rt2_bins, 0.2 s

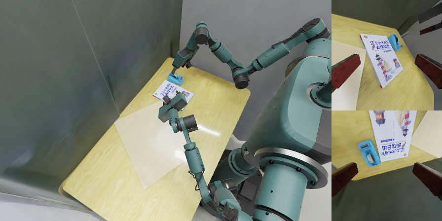R 539 -219 162, 28 18 -94, 14 96 22, 86. L 488 -50 118, 47 -72 -50, -45 -69 57, 86. Camera 210 464 967, 27 -44 -86, -86 -51 0

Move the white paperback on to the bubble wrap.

0 113 143 93 130 146 149 0 128 128 128 128 128 128 0
